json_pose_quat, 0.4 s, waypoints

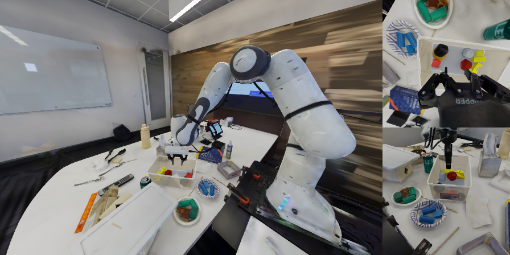R 568 131 147, 3 0 -100, 76 65 2, 58. Camera 81 547 649, 63 -70 -34, -74 -68 3
{"arm": {"position": [0.568, 0.131, 0.147], "rotation": [0.014, 0.420, 0.907, 0.004], "gripper": 0.058}}

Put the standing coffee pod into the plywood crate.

{"arm": {"position": [0.617, 0.196, 0.124], "rotation": [-0.002, 0.461, 0.887, -0.001]}}
